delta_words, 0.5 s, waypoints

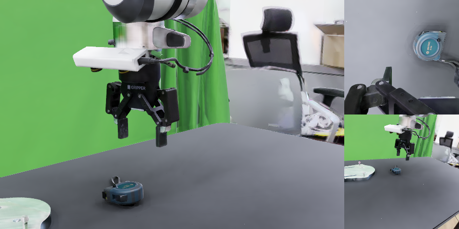R -55 225 800, 1 100 0, -80 1 60, 83. Camera 345, 0 21 98, 100 0 0

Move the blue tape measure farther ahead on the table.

R left 25 down 27 away 6 cw 4 tipleft 1
